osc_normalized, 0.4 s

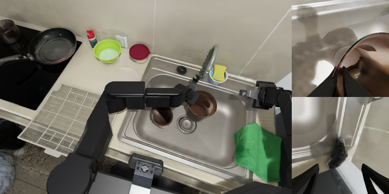R 669 -432 127, 54 -8 -83, 84 9 54, 76. L 631 -148 29, 35 -39 -85, -41 -88 24, 9. Base. Camera 151 -12 860, 45 11 -88, 24 -97 0

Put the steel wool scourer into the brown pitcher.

[-0.006, 0.001, -0.020, 0.002, 0.011, 0.003, -0.53, 0.030, 0.012, -0.049, 0.015, -0.006, 0.004, 0.21, 0.000, 0.000, 0.000]
